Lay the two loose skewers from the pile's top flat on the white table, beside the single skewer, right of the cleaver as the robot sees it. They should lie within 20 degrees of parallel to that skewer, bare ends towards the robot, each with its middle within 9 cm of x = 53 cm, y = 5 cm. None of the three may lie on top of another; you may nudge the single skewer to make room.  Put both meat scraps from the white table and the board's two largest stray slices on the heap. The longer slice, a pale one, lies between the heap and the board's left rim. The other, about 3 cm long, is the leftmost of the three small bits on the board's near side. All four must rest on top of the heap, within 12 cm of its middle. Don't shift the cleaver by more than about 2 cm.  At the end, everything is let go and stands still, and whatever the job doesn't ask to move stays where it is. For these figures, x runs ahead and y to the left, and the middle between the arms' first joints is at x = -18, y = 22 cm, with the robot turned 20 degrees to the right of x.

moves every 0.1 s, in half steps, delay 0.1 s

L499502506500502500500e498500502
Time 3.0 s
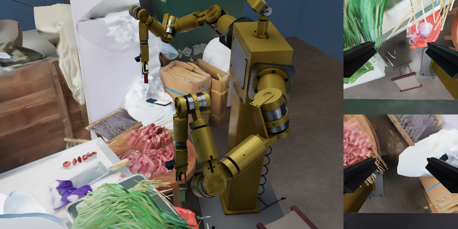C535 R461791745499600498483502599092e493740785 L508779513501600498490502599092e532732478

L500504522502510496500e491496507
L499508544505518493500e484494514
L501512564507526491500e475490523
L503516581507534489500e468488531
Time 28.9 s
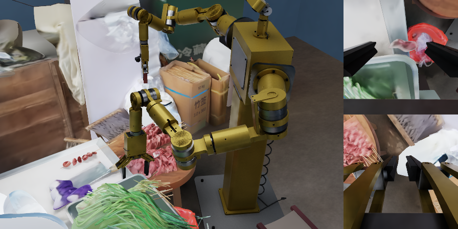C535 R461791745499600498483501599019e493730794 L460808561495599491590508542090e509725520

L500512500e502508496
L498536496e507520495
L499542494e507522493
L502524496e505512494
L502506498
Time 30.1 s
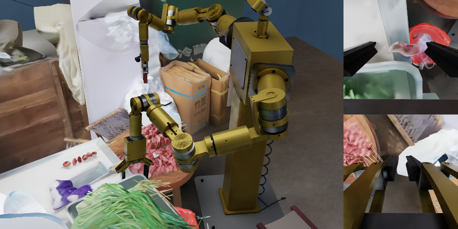C535 R461791745499600498483501599019e493730794 L459814560495599491590508543090e510728520

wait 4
L500498500500500502495
L500500500500500500495
L500500500500500500492
L500498500500500502492
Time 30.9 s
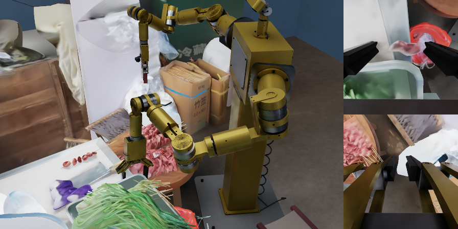C535 R461791745499600498483501599019e493730794 L459814560495599491590509542084e510728520

L502500500502500500492
L500500500500500500492
L500500498500500500492
L500500500500500500492
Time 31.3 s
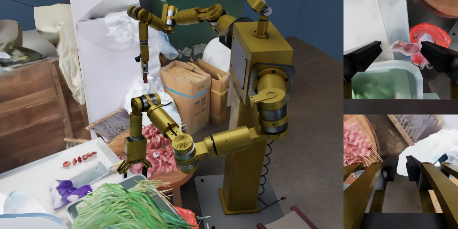C535 R461791745499600498483501599019e493730794 L459813560494599491590509542071e510728519

L500500500500500500492
L500500502500500500492
L500500500500500500492
L500500500500500500492
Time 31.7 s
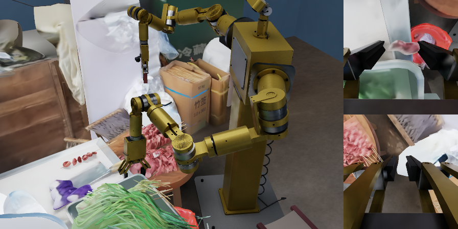C535 R461791745499600498483501599019e493730794 L459813560494599491590510543062e510728519

L502502498500500500492
L502502500500500500492
L502502500500500498492
L506502503500502498492
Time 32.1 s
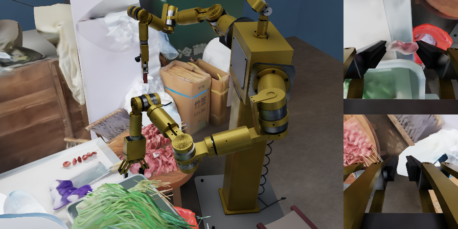C535 R461791745499600498483501599019e493730794 L458812559493599491590510543056e510727519

L504500500500502500492
L507502505500504498492
L504502500500502498495
L502502500500500500506
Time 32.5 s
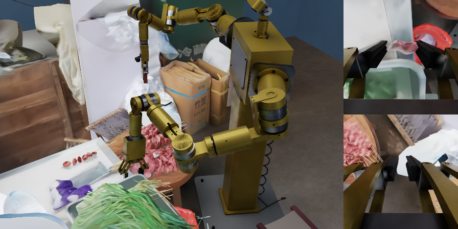C535 R461791745499600498483501599019e493730794 L458812559493599491590510543055e510727519

hold
L504502500
L504502500
L504502500
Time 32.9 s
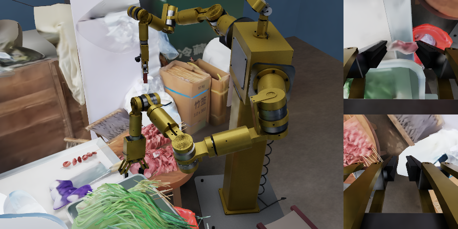C535 R461791745499600498483501599019e493730794 L458812560493599491590510543055e510727519

hold
L500490502500500498509
L498478504
L493474505
L493474505
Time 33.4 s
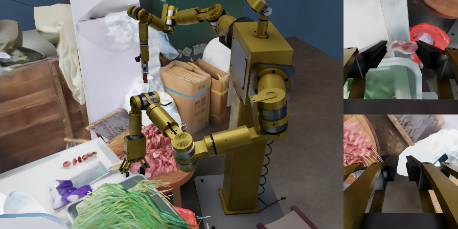C535 R461791745499600498483501599019e493730794 L459810560495599491590509543055e509726520

L494474503
L496484504
L498494502
hold
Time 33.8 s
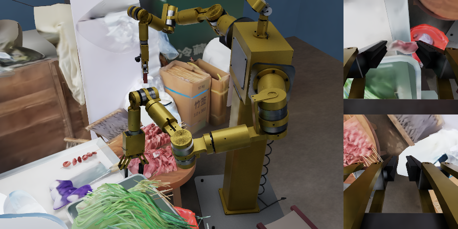C535 R461791745499600498483501599019e493730794 L458807561495599491590509543055e508724523

hold
L518502554504508500500e498506522
L567504671510524501500e497516576
L621504749514536500500e501522617
L617500707514532500500e505518599
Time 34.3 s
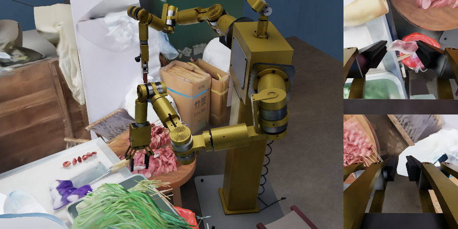C535 R461791745499600498483501599019e493730794 L470806590493600498595507531055e508725531

L560498595506516499500e505508547
L514500520
hold
hold
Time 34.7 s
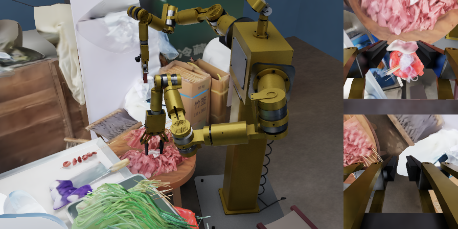C535 R461791745499600498483501599019e493730794 L478806602494600501597506524055e509729542

hold
L514546538502502500500e511526523
L551638620506506501500e543578583
L597696676508512501500e576610627
L606658647506514499500e576586607
